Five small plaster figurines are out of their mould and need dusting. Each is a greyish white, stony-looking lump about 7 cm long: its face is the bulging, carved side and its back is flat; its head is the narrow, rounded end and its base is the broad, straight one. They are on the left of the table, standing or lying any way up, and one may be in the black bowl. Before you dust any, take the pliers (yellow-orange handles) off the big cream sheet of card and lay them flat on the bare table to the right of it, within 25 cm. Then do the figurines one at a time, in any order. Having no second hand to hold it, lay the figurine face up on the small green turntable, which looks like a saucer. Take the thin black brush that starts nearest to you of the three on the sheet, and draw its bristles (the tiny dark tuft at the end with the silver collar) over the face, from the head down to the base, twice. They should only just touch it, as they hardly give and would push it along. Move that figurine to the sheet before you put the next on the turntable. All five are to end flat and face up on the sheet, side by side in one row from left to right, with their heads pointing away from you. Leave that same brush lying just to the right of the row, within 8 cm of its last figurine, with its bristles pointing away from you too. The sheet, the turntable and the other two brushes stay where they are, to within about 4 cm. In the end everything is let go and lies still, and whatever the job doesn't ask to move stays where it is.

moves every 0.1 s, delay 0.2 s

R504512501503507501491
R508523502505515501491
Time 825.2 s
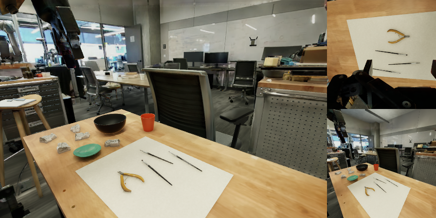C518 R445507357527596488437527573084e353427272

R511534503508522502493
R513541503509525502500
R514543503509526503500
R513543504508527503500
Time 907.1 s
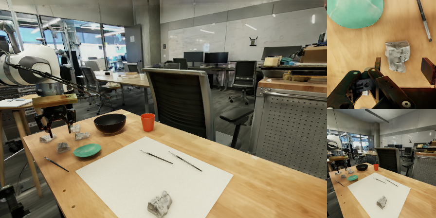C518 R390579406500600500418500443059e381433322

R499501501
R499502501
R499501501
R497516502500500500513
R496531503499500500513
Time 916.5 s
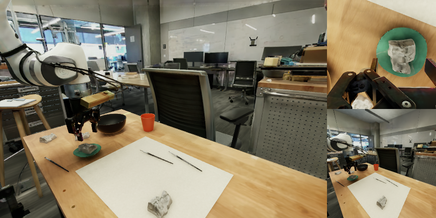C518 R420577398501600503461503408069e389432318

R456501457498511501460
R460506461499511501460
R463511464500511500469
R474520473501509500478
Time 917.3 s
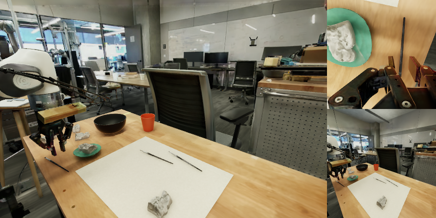C518 R401585380500600500449500414025e383429313

R499520500
R499513501
R500510502
R500508503
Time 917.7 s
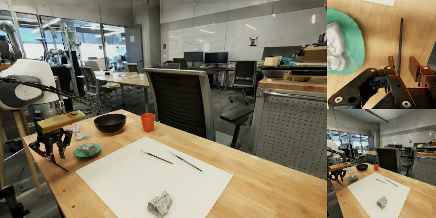C518 R401592379500600500448500415025e386432318

R501508504
R501508504
R501508504
R501507504
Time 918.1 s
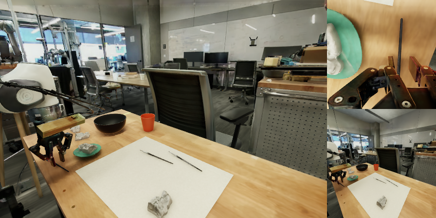C518 R401594379500600500448500415025e387433320

R501506504
R501504504
R501503504
R501502504
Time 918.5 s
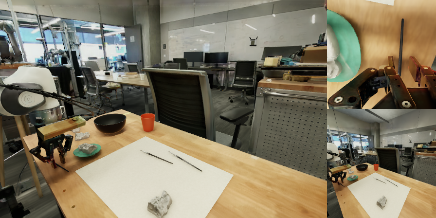C518 R401596379500600500448500415025e388434322

R501501504
R500500504
R500500503
R500500503
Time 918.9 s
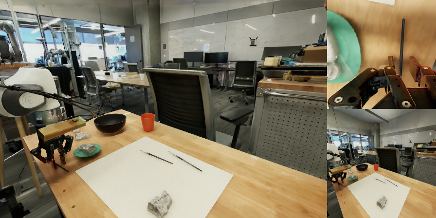C518 R401596379500600500448500415025e388434323

hold
hold
hold
hold
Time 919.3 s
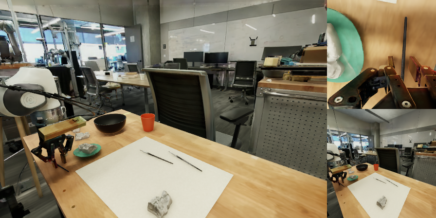C518 R401596380500600501447501415025e388435323

hold
hold
R500499498499500500476
R500499498499500500476
R500499498499500500479
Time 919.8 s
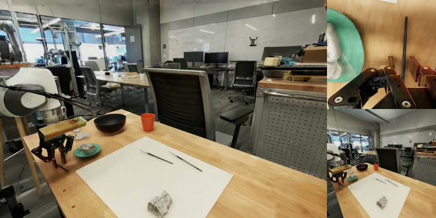C518 R401596380500600501447501415021e388435323

R500499499499500500489
hold
hold
hold
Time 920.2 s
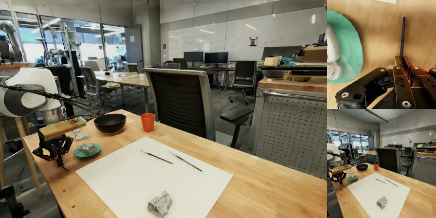C518 R401596380500600500447500415004e388435323

hold
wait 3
R500484500
R500469500
R502455500
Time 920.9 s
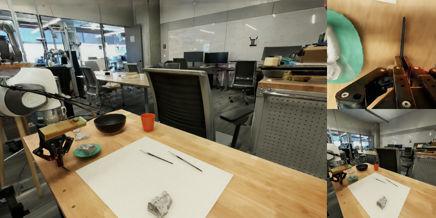C518 R401596380500600499447499415004e387434322

R504446500501499498497
R512445501499497493497
R518448502497496489497
R526455505494495484497
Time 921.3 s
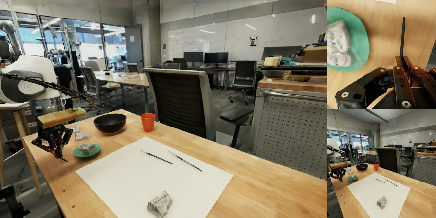C518 R402584382502600498446500416004e383430314

R532462510492495480497
R534467514491495478497
R534471517490495478497
R532473519489495478497
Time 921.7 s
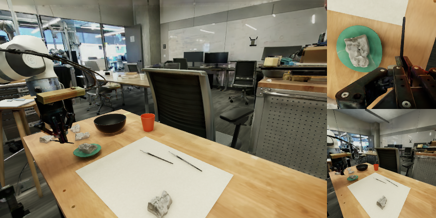C518 R411570383522597491452503413004e379427306

R531474521488494478497
R531478523488494479497
R530481523487495479497
R526499521488496483497
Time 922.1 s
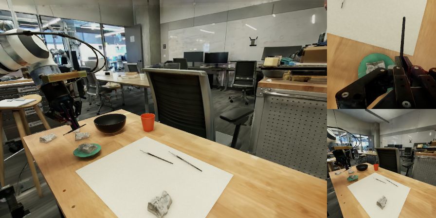C518 R423559387547586482457504410004e379427308

R520515519490497486497
R511524515492498492497
R503531510494498497497
R498531507496499500497
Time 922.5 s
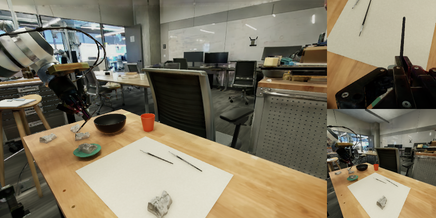C518 R431554390562575476461503408004e380429314

R496526505
R495523503
R495521503
R495520502
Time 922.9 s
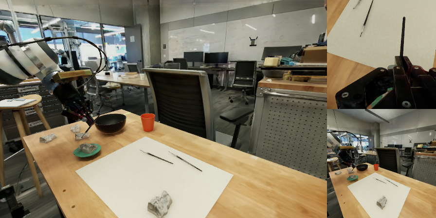C518 R433560392564572474461501408004e383432321

R495520502499499503497
R495521502499499503497
R495521502499499503497
R495522503499499503497
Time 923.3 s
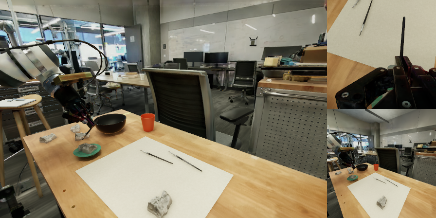C518 R433562392564572473461501408004e384433323

R494520503499499503497
R494518503500498503497
R494516503500498503497
R494515503500498504497
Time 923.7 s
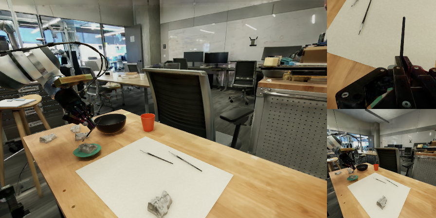C518 R433564392565571473460501408004e384434324

R494514502500499504497
R494514502500499504497
R494514502500499504497
R495511502499499503497
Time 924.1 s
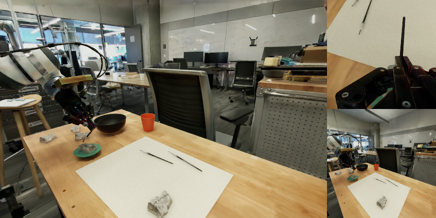C518 R433565392565572473461501408004e384435324

R497506501
R498502501
hold
hold
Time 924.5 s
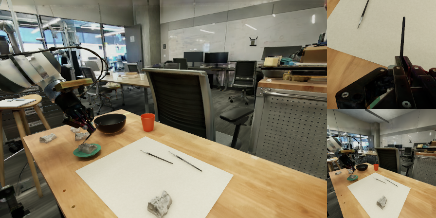C518 R432568392563573474461500408004e385435326

hold
hold
hold
hold
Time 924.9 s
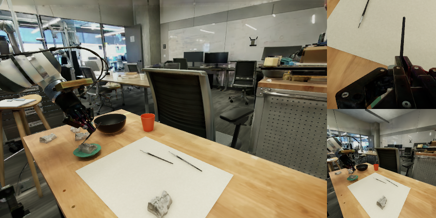C518 R432568393563573474461500408004e385435326

hold
hold
hold
hold
